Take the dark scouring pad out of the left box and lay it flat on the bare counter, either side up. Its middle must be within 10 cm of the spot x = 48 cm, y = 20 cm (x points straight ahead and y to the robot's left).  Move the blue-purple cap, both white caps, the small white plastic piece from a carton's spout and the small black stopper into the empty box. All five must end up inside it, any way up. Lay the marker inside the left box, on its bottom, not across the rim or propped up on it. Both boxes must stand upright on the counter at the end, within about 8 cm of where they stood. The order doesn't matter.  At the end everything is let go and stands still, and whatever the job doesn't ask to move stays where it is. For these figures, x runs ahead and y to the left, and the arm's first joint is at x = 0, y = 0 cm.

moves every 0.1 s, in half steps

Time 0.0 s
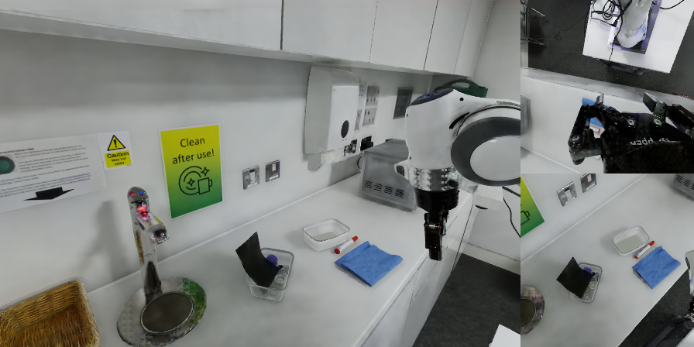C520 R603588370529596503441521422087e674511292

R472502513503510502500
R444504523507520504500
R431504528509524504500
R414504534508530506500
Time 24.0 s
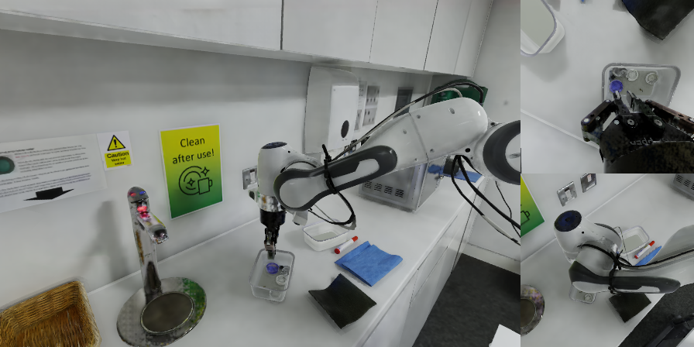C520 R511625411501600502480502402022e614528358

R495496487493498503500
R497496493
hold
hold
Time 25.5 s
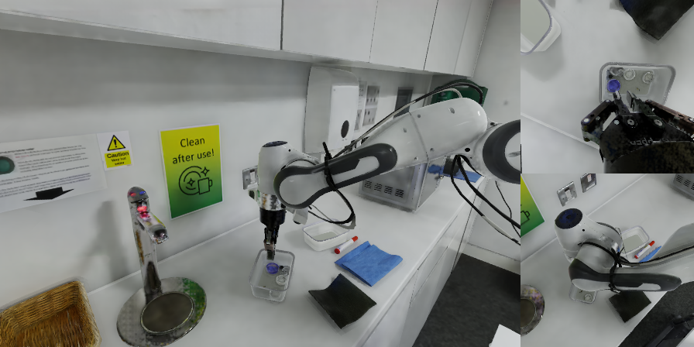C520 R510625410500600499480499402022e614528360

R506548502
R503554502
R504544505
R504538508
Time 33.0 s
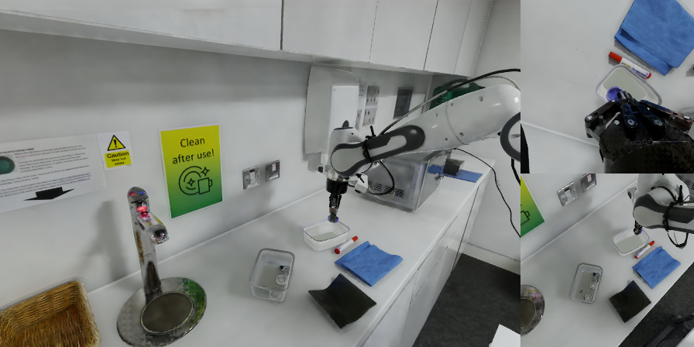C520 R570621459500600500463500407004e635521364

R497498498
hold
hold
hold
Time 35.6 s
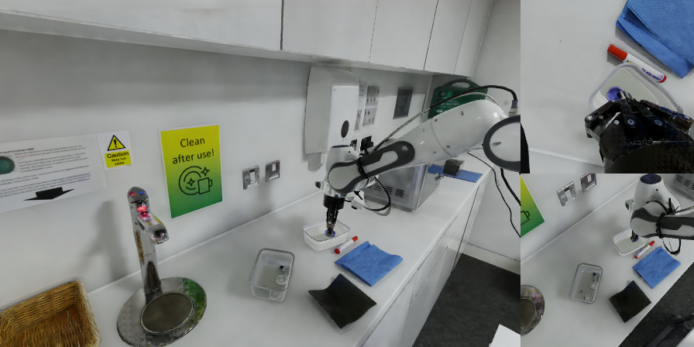C520 R569637459498600497463497407005e634526370

R513504502506500494517
R510500499505500496516
R505496496502502497507
R503494495
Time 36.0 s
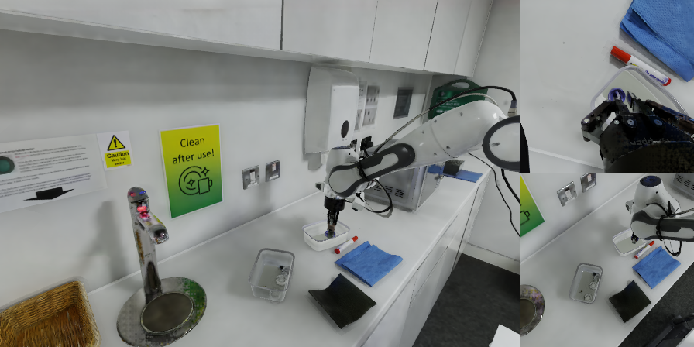C520 R570638459500600499464499407022e634526370

R502492497
R502494497
R502496497
hold
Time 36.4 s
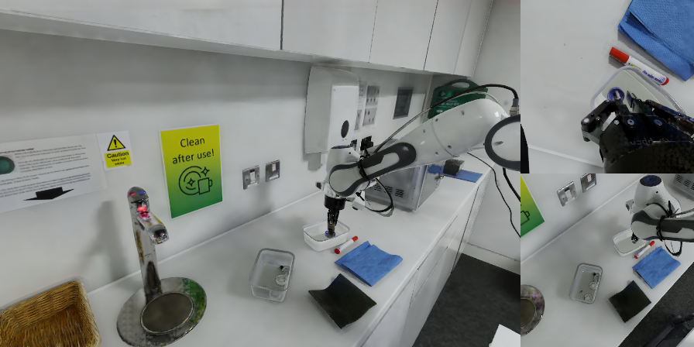C520 R570637459500600500463500407022e634525369

hold
hold
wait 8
R499462502
R499426502
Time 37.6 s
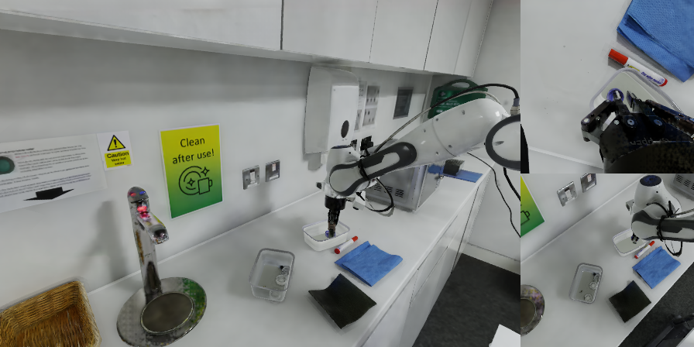C520 R571637459501600499463500407022e634525369

R485396490
R469378474
R447410450499504502500
R430448432496506502500
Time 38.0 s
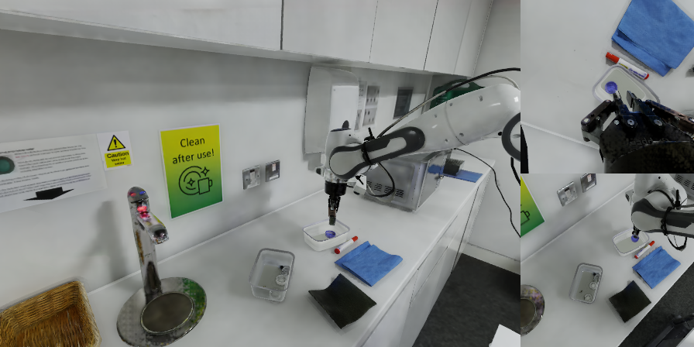C520 R570622457503600501463502407022e634521363

R424482423495506504500
R424502420493506503500
R429508419493508503500
R433506421493508503500
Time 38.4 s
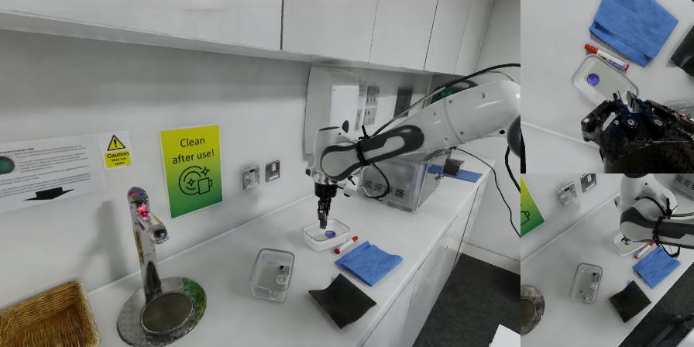C520 R558619446504600500461502408022e631519360

R435502420496508502500
R434498419496508502500
R437498419496508502500
R437498419494508501500
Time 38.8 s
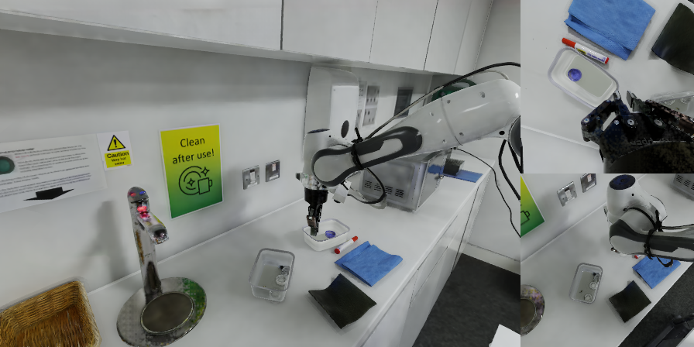C520 R548620436505600499458501409022e628519357

R437498419494508501500
R437500422496508499500
R437500422496508499500
R434498422496508499500
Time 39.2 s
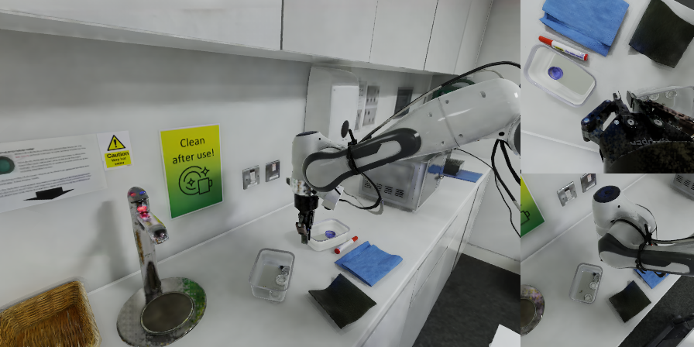C520 R539620424506600498455501411022e625519355

R434498427497506501500
R433500428497506501500
R430502432496506499500
R433504435496506499500
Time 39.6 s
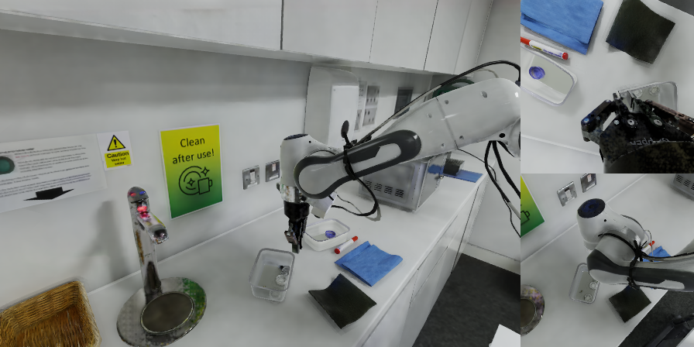C520 R529620411507600497452501412022e622519352

R446504459497506501500
R449508465497504501500
R453510473496504499500
R455512474
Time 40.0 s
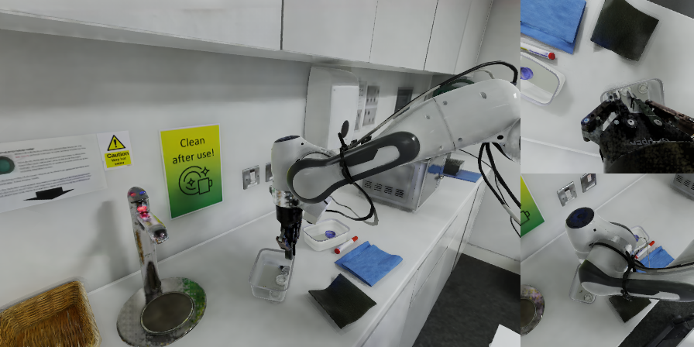C520 R524620404507600497450501414022e620520351

R457512478
R459512482497502501500
R464510485
R468508490
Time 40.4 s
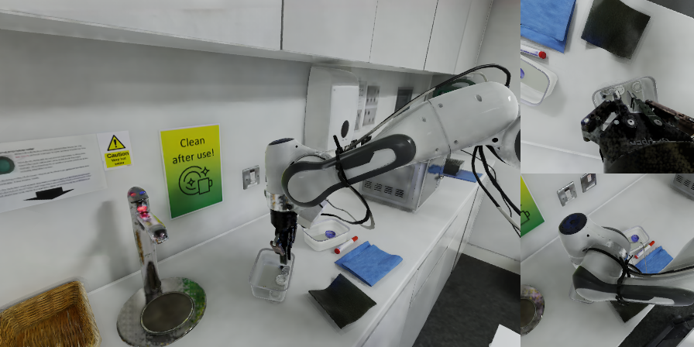C520 R520621400508600496449501414022e618521351

R470508492
R475506495
R475506495497502501500
R474506492
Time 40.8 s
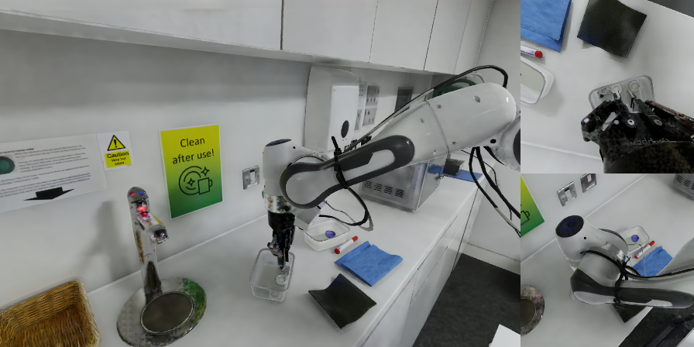C520 R519621399508600496448501414022e617521351

R475506495
R478506497
R481506499
R483506503
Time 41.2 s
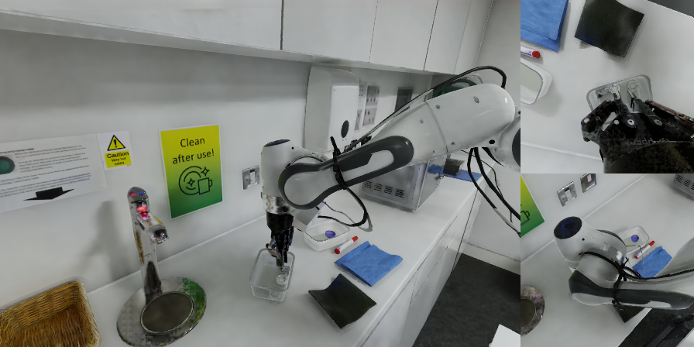C520 R518621398508600496448500415022e616522351

R483506503
R483506503
R486506503
R489504502
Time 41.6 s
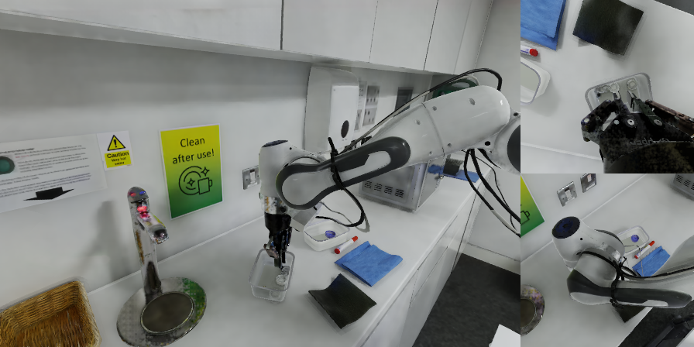C520 R516622398507600495448500415022e616522352

R494502501
hold
hold
R504498501
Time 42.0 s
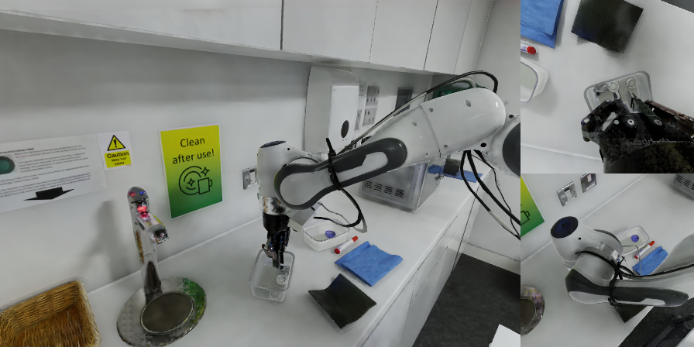C520 R515622398507600495448499415022e615523353

R504498501
R504498501
hold
hold
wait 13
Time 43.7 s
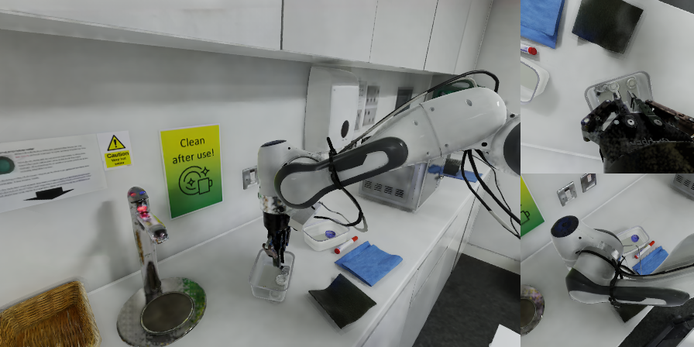C520 R516622398507600495448499415022e615523353

hold
hold
hold
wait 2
R503514499506500509500
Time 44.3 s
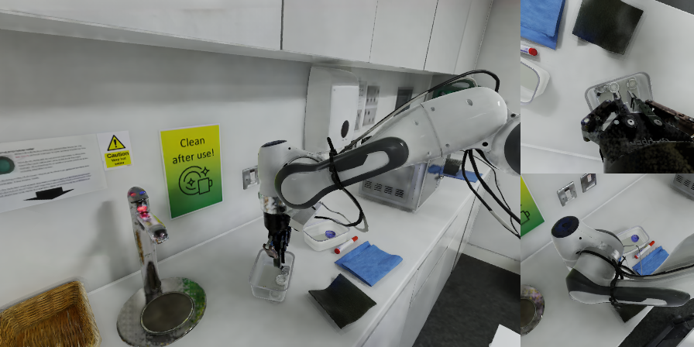C520 R516622398507600495448500415022e616523352

R507526497510500517500
R509536497509500516500
R513538495508500510500
R508538496504500505500
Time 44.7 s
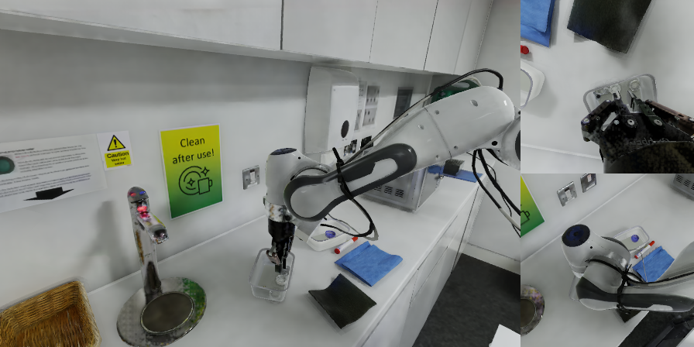C520 R517627398502600499448500415022e618521351

R501536498
R496538502
R494536506
R491532506
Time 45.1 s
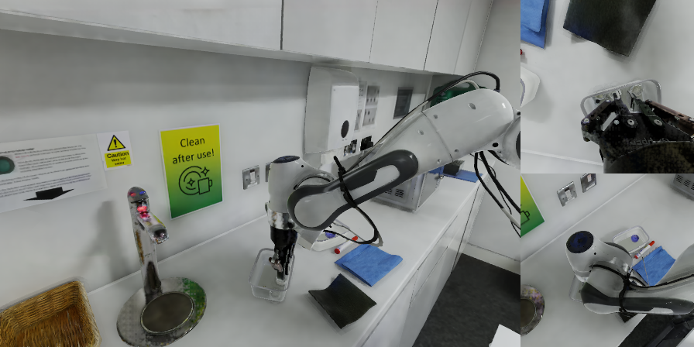C520 R519631397502600499449500414022e618521351

R488532507
R487530508
R486530507
R484530509
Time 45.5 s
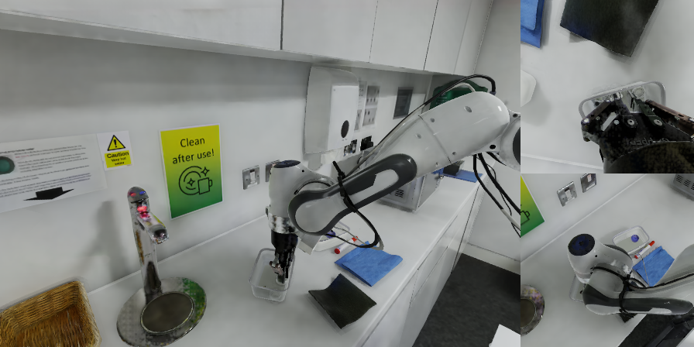C520 R519634397501600499449500414022e617521352

R486530507
R486528507
R486524507
R486518507
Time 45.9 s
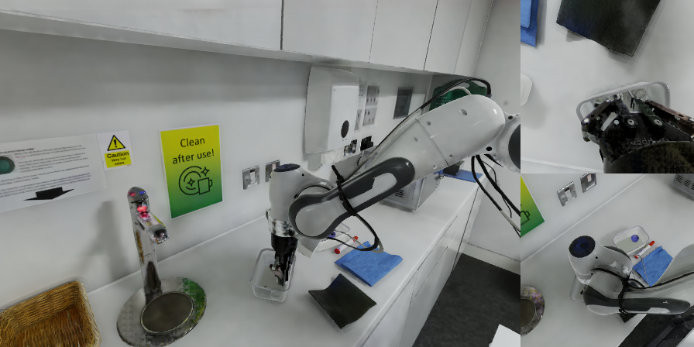C520 R519636397501600499449500414022e617522352

R486514507
R486512507
R486512507
R487512505
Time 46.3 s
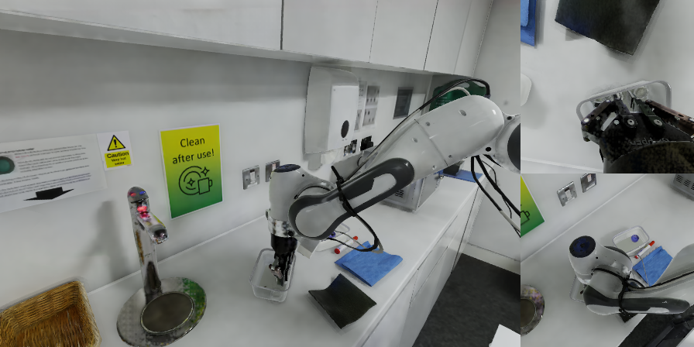C520 R518637398501600499448500414022e617522352

R488510504501502503478
R489510502500500500478
R492510502500500500481
R494512498498500499491
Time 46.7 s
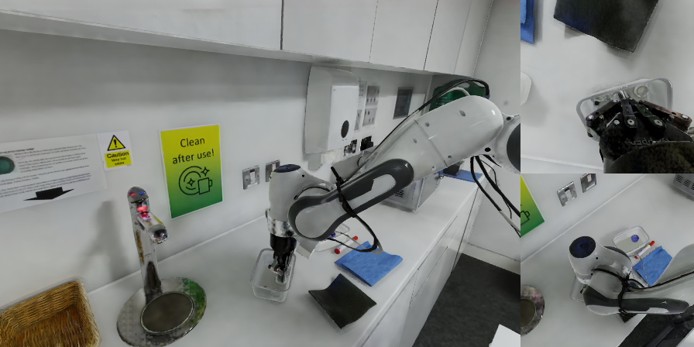C520 R518637398500600500448500415000e616522352

R496510499
R496510499
R496510499
R496510499
R496510499
R496510499
R496510499
R496510499
R496510499
R496510499
R496510499
R496510499
R496510499
R496510499
R496510499
R496510499498500499519
R496510499498500499519
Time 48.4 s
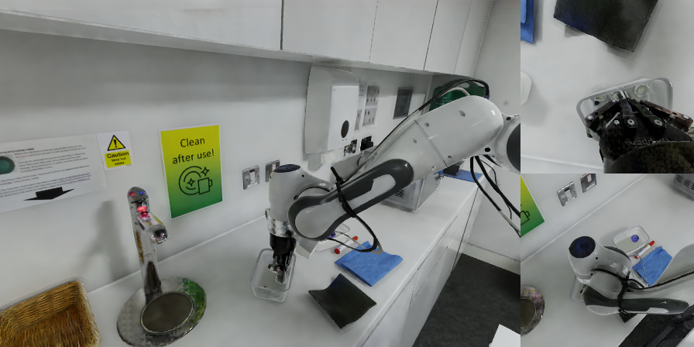C520 R517637398500600501448500415007e616522352

R497510498498500499516
R498510499498500499506
R500510500
R501508498
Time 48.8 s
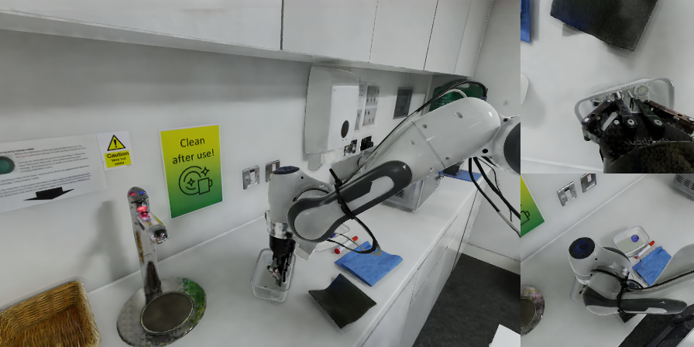C520 R517638398500600500448500415019e616523353

hold
R497494501
R497496501
R497496501
R497496501
R499460502
R500426500
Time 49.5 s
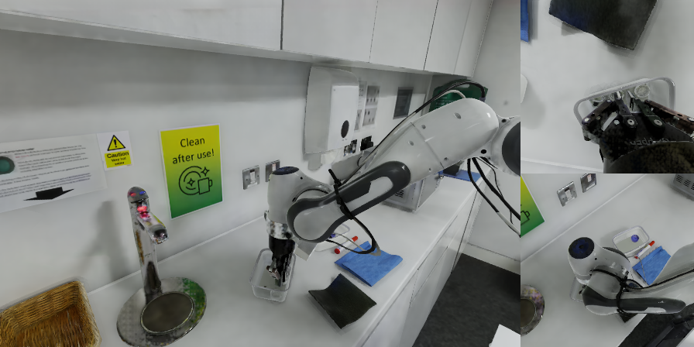C520 R517637398500600500448500415019e616523353

R500404500
R503392495
R505410489
R506436484
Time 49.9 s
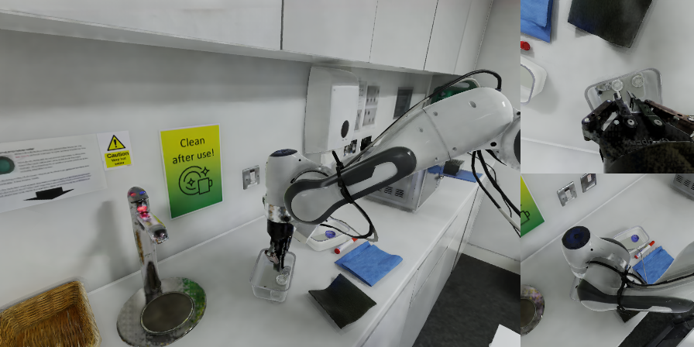C520 R516626401500600503447502415019e617521351

R507462483493498500500
R507478483493498500500
R507484483492498502500
R505484482492498502500
